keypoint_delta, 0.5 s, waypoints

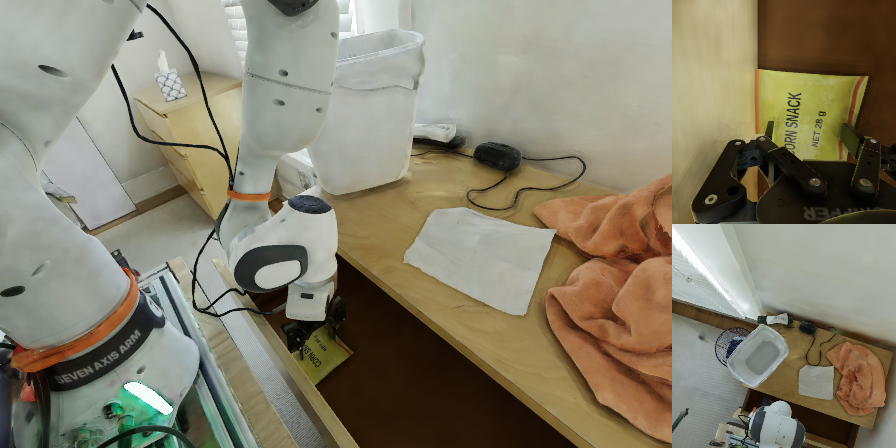R -137 618 387, -16 98 -11, 76 19 62, 79. Camera 423, -9 61 79, 99 15 0

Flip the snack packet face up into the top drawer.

R505503509506507501518496517
